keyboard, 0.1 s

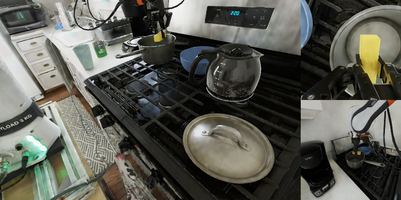R 19 211 746, 8 99 -6, -90 10 42, 27. Camera 367, -8 62 78, 99 13 0

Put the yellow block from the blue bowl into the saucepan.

> a5 f12 w3 e1 x27
